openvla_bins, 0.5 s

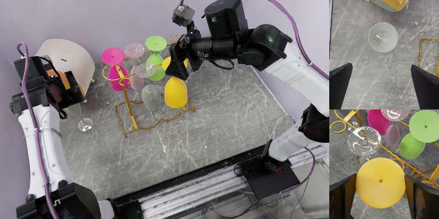R 29 -141 603, -78 -11 61, 47 -75 47, 75. L -341 -27 687, -30 -17 94, 90 -37 22, 91. Camera 833, 0 -51 -86

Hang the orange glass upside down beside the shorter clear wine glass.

123 119 138 128 132 131 96 118 132 175 126 129 128 255
